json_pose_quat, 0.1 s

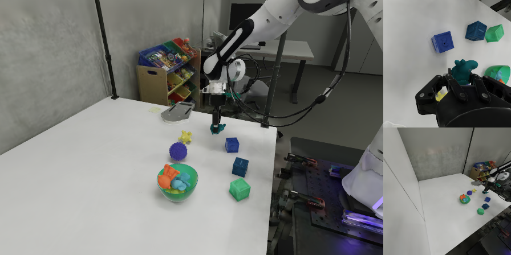R 527 -233 113, -11 39 -92, -9 91 40, 43. Camera 355 572 641, 29 -79 -53, -94 -35 0
{"arm": {"position": [0.527, -0.233, 0.113], "rotation": [0.046, 0.056, -0.977, -0.201], "gripper": 0.043}}

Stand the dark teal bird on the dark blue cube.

{"arm": {"position": [0.493, -0.208, 0.120], "rotation": [0.156, 0.001, -0.968, -0.197], "gripper": 0.003}}
